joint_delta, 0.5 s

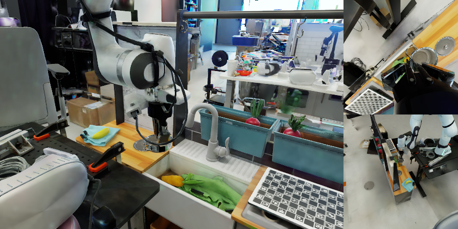R joints -26 38 8 -126 -19 165 38, 506 -138 103, 0 0 -100, 63 78 0, 8. Camera 18 -554 497, 73 56 -40, 61 -80 0

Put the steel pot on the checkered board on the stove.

R447528497577544452504493
